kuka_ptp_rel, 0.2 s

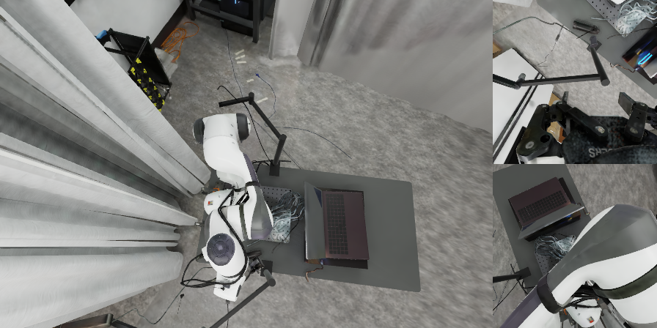R joints 105 -63 -2 -144 5 99 -21, -276 -83 1305, -27 -19 -94, 57 -82 0, 88. Camera -161 -72 2228, 30 4 -95, 12 -99 0

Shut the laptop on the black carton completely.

PTP_REL {A1 9.79, A2 -0.04, A3 1.94, A4 -0.99, A5 0.79, A6 -1.18, A7 0.17}
